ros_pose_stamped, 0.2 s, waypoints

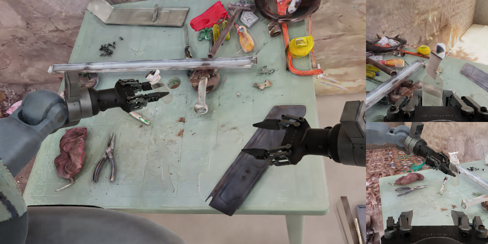R 390 -141 174, 31 88 -36, 93 -35 -5, 63. L 576 89 130, 43 -81 -40, -89 -46 -1, 31. Camera -9 -200 850, 54 25 -81, 9 -97 -24
right_pose: {position: {x: 0.3899, y: -0.1414, z: 0.1741}, orientation: {x: -0.685, y: -0.459, z: -0.454, w: 0.337}}
right_gripper: {position: 0.0628}
left_pose: {position: {x: 0.5756, y: 0.0894, z: 0.1298}, orientation: {x: 0.711, y: -0.438, z: 0.472, w: 0.281}}
left_gripper: {position: 0.0309}

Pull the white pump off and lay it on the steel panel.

right_pose: {position: {x: 0.4081, y: -0.1005, z: 0.1698}, orientation: {x: -0.629, y: -0.513, z: -0.439, w: 0.386}}
right_gripper: {position: 0.0627}
left_pose: {position: {x: 0.5165, y: 0.0674, z: 0.1140}, orientation: {x: 0.662, y: -0.500, z: 0.453, w: 0.326}}
left_gripper: {position: 0.0000}
